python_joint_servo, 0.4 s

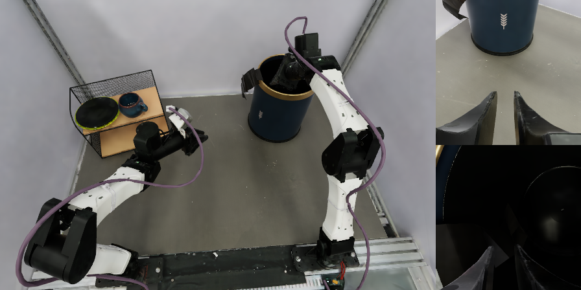R joints 6 122 129 -49 -4 32, 555 -217 250, 72 15 -68, -23 -87 -44, 23. L joints -23 82 45 32 36 2, 357 57 229, 52 -85 -8, -85 -53 3, 20. Camera -98 39 858, 55 -4 -84, -7 -100 0
right.servo_j([0.105, 2.135, 2.256, -0.855, -0.074, 0.561])
right.gripper.move(0.023)
left.servo_j([-0.401, 1.432, 0.781, 0.553, 0.622, 0.028])
left.gripper.move(0.020)

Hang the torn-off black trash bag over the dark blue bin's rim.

right.servo_j([0.098, 2.001, 2.189, -0.902, -0.076, 0.555])
right.gripper.move(0.024)
